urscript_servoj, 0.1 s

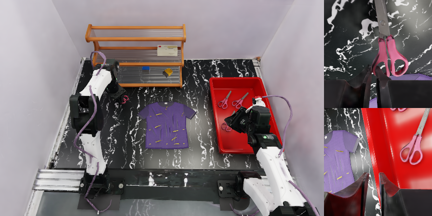R joints 0 50 35 -22 -10 31, 275 -260 147, 79 16 -60, -19 -86 -48, 17. L joints -2 122 103 -64 -7 -47, 418 280 69, 14 10 -99, 71 -70 3, 6. Camera -142 32 947, 51 2 -86, 2 -100 -1
servoj([0.0073, 0.8705, 0.6022, -0.3837, -0.1745, 0.5328]) # right
rq_move(204) # right
servoj([-0.0436, 2.1366, 1.7963, -1.1116, -0.1141, -0.8247]) # left
rq_move(236) # left

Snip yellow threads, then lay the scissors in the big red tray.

servoj([0.1424, 0.8357, 0.5962, -0.4249, -0.0838, 0.6025]) # right
rq_move(208) # right
servoj([-0.1386, 2.0160, 1.7026, -1.0813, -0.0906, -0.7651]) # left
rq_move(255) # left
